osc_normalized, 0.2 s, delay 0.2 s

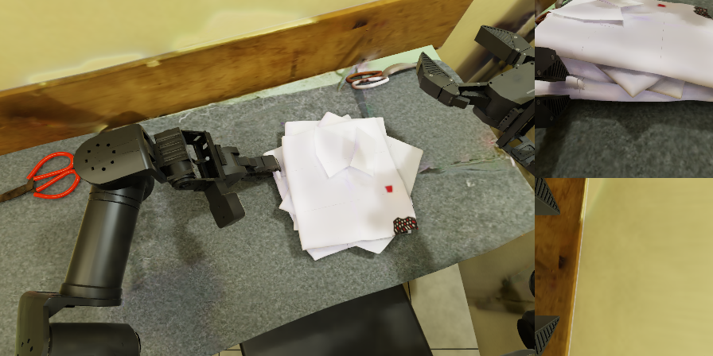R 481 -237 280, 96 13 -25, 14 -99 3, 108. L 431 67 38, 6 -70 -71, -6 71 -71, 15. Camera 204 146 718, 29 -9 -95, -29 -96 0

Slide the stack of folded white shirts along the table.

[0.000, 0.000, 0.000, 0.000, 0.000, 0.000, -1.00, -0.002, -0.016, 0.000, 0.000, 0.000, 0.000, 1.00]
